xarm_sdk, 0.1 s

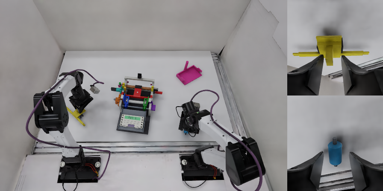R 176 -260 21, 31 -9 -95, -26 -97 1, 47. L 294 352 56, -5 3 -100, -68 -73 1, 35. Camera -170 -14 946, 53 -1 -85, -1 -100 0
right.set_servo_cartesian([175.7, -260.0, 21.3, 179.6, -19.0, -15.0])
right.set_gripper_position(429)
left.set_servo_cartesian([294.1, 352.3, 56.3, 179.4, 3.3, -42.9])
left.set_gripper_position(321)

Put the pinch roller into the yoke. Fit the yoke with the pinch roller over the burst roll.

right.set_servo_cartesian([178.8, -259.3, 19.4, 179.7, -19.5, -14.8])
right.set_gripper_position(438)
left.set_servo_cartesian([299.1, 353.2, 51.1, 179.7, 2.9, -42.6])
left.set_gripper_position(325)
